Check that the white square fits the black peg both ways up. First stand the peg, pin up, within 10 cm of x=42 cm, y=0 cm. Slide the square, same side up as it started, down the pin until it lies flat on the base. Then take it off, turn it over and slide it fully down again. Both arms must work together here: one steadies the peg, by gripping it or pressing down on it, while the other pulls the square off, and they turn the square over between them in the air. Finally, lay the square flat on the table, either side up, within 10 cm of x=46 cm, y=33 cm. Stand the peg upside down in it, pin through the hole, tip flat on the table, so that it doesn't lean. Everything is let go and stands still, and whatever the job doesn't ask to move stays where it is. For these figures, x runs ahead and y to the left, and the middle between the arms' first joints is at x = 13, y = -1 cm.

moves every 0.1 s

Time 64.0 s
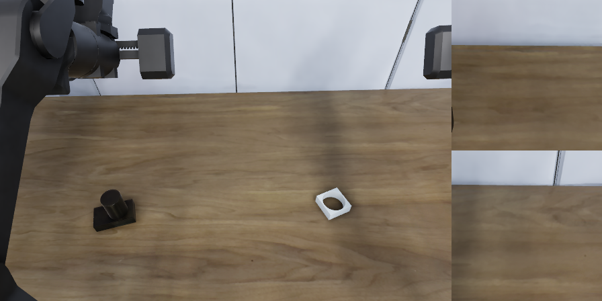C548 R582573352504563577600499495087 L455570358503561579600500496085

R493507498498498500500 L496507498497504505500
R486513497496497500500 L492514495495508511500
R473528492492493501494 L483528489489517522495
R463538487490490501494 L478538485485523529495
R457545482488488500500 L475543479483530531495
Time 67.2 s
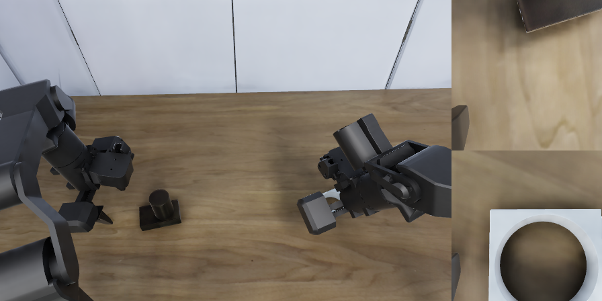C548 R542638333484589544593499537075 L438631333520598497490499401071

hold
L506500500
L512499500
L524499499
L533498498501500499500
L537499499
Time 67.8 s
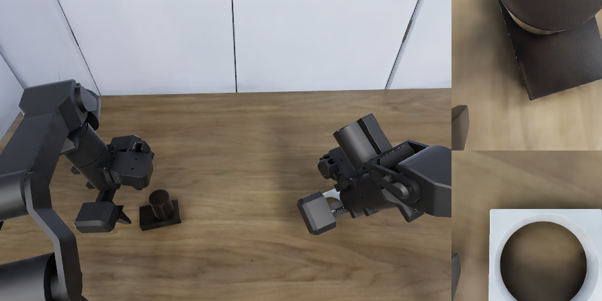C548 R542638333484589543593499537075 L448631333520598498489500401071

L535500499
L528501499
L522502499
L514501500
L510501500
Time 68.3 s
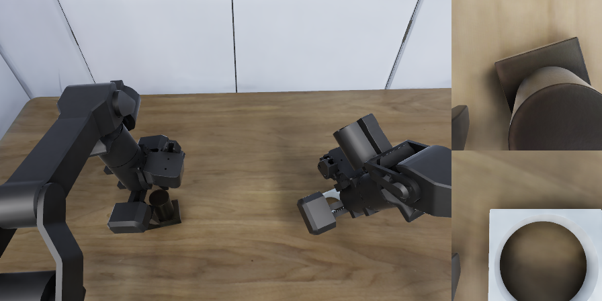C548 R542638333484589543593499537075 L460631332520598498489500401071

L504501500
hold
hold
hold
hold
R500500500500500500460 L500499500500501500460
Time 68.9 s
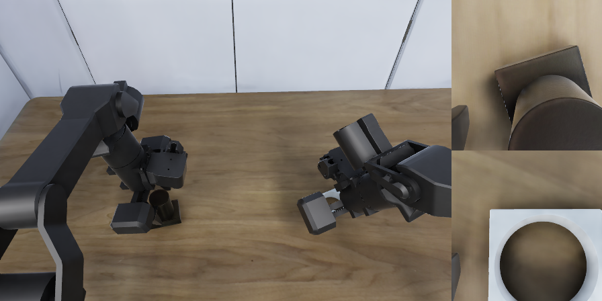C548 R542638333484589543593499537075 L461631332520598498489500401071

R499500500500500500460 L500499501500501500460
R500500500500500500460 L500500500500500500460
R500500500500500500460 L500500500500500500464
R500500499500500500460 L500500500500500500468
R500500500500500500460 L500501500500501500468
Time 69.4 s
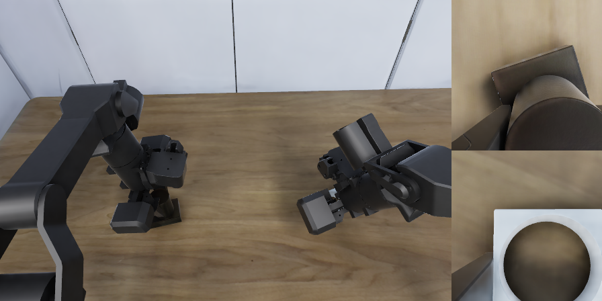C548 R542638333484589544593499537042 L461631332520598498489500401033

R501494500 L500494500500500500468
R500488500 L500487500
R501473500 L506478501503494500490
R503462499 L510473499503488500490
R517460497499494500490 L521480498502476500490
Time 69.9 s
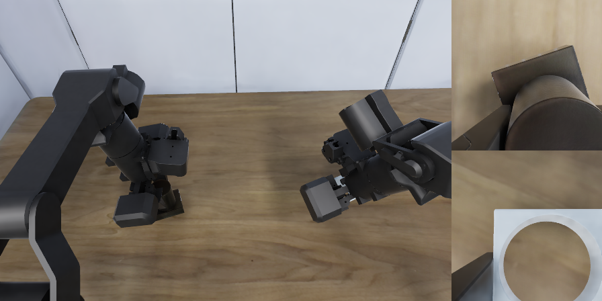C548 R543627334484589543593499538042 L464623332520598502501502400033

R529465494498488500490 L528490496500466499490
R538476492498484499490 L534497496499459499490
R541483492498483499490 L535499496500458499490
R529490495498489499490 L536500495499457499490
R514495497499494499490 L535500495499457499490
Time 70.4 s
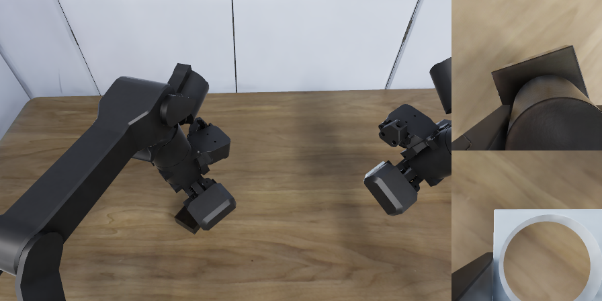C548 R559616331474590535581501558042 L481622329514598513566501425033

R504499498 L535499495500457499490
R502500500 L535499495500456499490
L536499495501455498490
L537500495501455498490
L538500494501454498490
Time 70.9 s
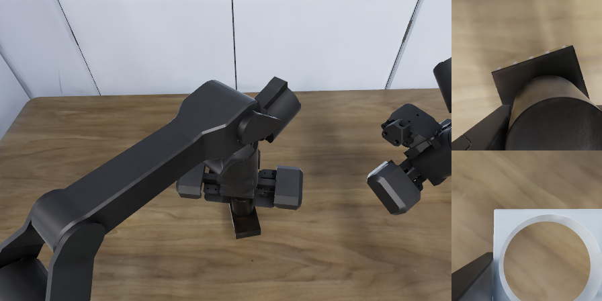C548 R560616331474590535581501558042 L500622325502598520600500492033

L538499493501453497490
L536501493501456497490
L535503493501459497490
L524510495501471499490
L515516497500482500490
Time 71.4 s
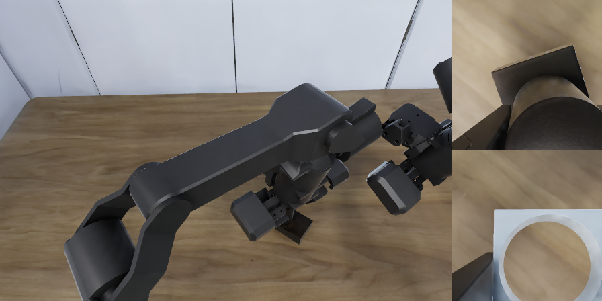C548 R560616330474590534581501558042 L516625321490598519583498555033

L507518499500492501490
L503517500500497501490
L501511500
L500506500
hold
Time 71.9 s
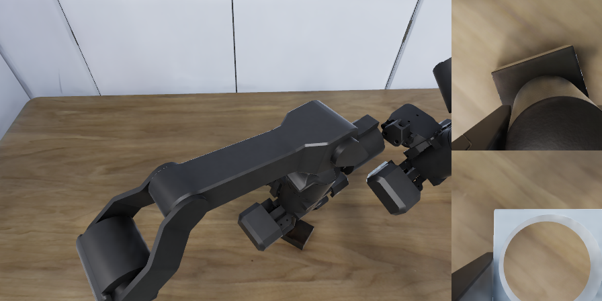C548 R560616330474590534581501558042 L517631321488598518581498559033

hold
hold
hold
L500500500500500500530
L500500500500500500530
L500501500500500500528
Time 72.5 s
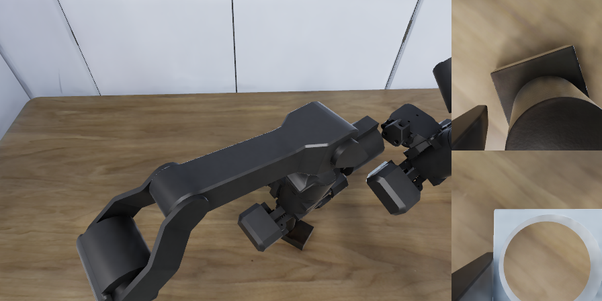C548 R560616330474590534581501558042 L517632321488598518581499559059

L501499500500500499508
L500496499
L501492499501500498500
L501479495503500495500
L501468492505500493500
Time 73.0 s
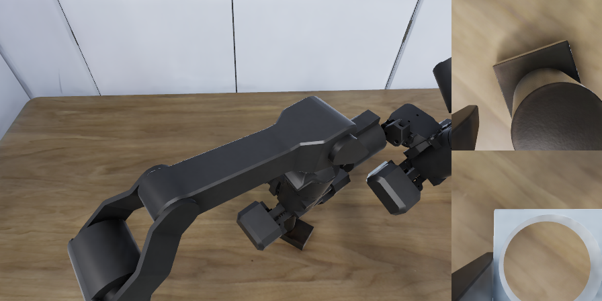C548 R560616330474590535581501558042 L517626320493598521581494558062

L496466494503508494500
L490472498500516496500
L482486506496529499500
L477497512493539501500
L474503514493545501500
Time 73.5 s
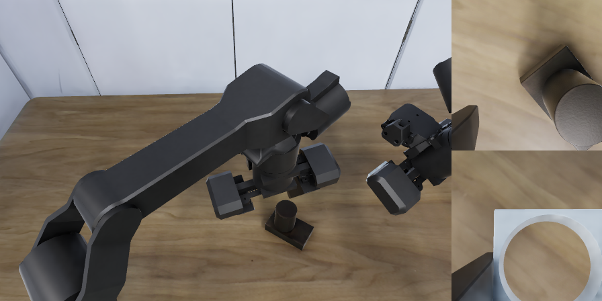C548 R560616330474590535581501558042 L509618322505599515598492519062

L474503513495546500500
R493499497500498500490 L474503512498546498505
R486498494500496500490 L475502512500547496505
R467496486501492501490 L475501511503546493506
R453497480502490501490 L475500509506546492500
